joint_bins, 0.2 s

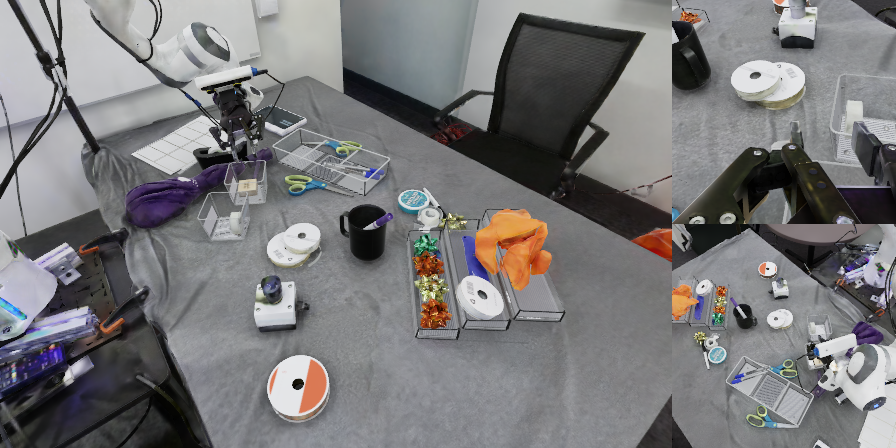R joints 32 44 -9 -94 -35 90 -26, 523 55 148, -27 -83 -48, -92 37 -12, 42. Camera 269 -715 621, 40 62 -68, 81 -58 -5

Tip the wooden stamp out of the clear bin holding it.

129 130 131 133 136 125 133 120
